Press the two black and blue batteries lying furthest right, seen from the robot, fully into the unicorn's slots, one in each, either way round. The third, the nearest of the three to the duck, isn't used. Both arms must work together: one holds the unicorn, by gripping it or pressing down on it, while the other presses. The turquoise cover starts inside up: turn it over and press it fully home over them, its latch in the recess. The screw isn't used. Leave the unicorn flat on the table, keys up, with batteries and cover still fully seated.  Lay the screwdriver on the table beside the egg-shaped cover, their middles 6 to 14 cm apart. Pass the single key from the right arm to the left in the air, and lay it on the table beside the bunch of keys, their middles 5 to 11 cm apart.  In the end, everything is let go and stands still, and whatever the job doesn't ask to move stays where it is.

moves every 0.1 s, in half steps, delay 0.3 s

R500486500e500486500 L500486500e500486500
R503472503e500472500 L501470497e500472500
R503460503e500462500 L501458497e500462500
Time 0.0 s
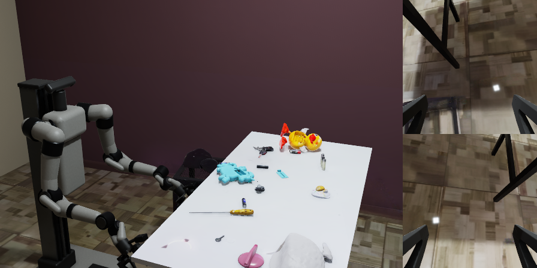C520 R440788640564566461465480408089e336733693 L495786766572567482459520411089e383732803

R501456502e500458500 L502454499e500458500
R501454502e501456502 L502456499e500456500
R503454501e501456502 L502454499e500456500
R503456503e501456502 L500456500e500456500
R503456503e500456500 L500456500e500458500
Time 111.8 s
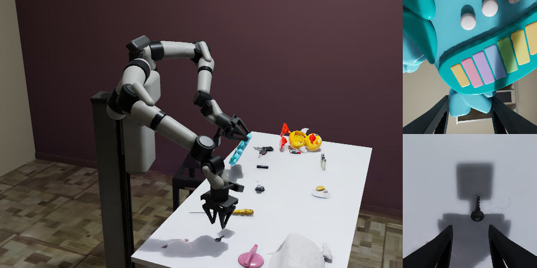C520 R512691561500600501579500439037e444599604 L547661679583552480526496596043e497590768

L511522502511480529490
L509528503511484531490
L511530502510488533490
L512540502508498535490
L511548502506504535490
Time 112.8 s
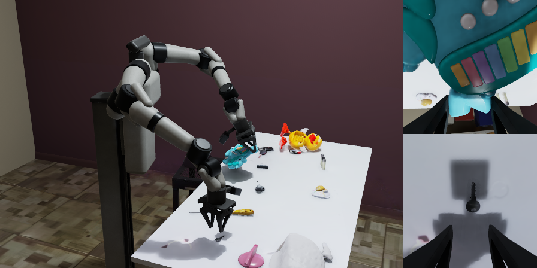C520 R511692560500600500579500439037e443599603 L554676681542591502515491599043e504599758

L505554493500510538490
L503554493500510536490
L498550490499510531490
L492534489499508518490
L490528490498506511490
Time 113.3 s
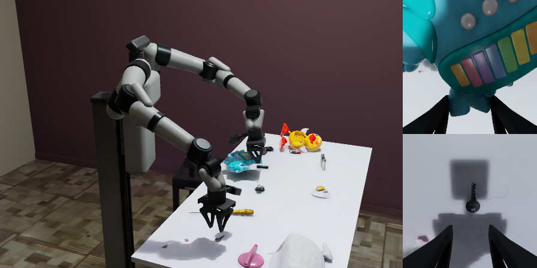C520 R511692560500600500579500439037e443599603 L558688682514599502524495597043e508607749

L492524491499506508490
L497524496499502506490
L496518499
L493514497
L496514499
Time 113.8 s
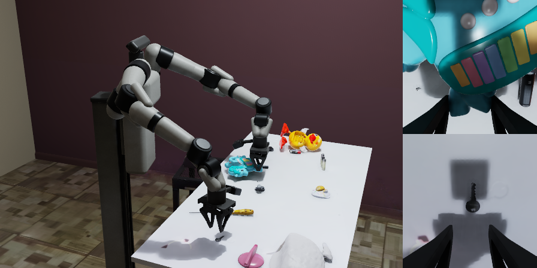C520 R511692560500600500579500439037e443599603 L559695681501600501528498596043e509614739

L498516498
L496518499
L496518501
L494516503
L492514503
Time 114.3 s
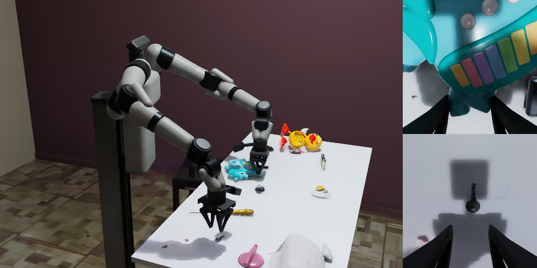C520 R511692560500600500579500439037e443599603 L559698680501600501528499596043e509616738

L494510503
L494510503
L494510503
L492510503
L494510503
L494508503
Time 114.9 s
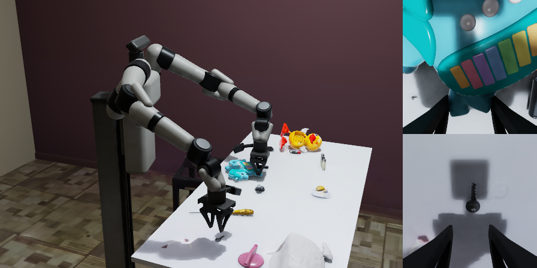C520 R511692560500600500579500439037e444599603 L559699680501600500528500596043e509617737

L494508503
L494508503
L494508503
L494508503
L494508503
R507524503500506500500 L498502502
R513548508500510500500 L502496500
R510554510500508502500 L502498500502502502517
R506542511 L502498498500500500517
R502528500 L502496498500500500516
R501524494 L506492499
R499518496 L508470499
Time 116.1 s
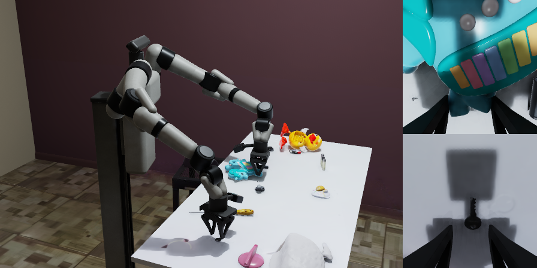C520 R513701562499600500577501437037e447603603 L558700680499600501529500596056e509617736

R500500500 L500500500500500500500 B500500500
R500500500 L500500500
L499504504
L504494501
L509492503
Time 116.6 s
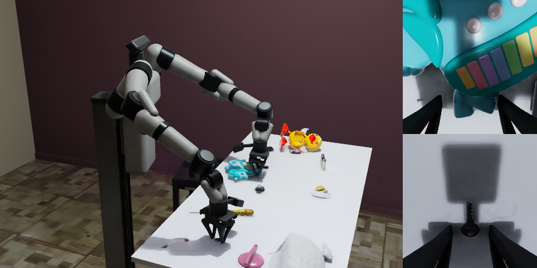C520 R513702560500600499576500435038e448605603 L557700679498600501530499596058e509617735

L509492503
L509494503
L509494503
L507496503
L507496503
L504496501
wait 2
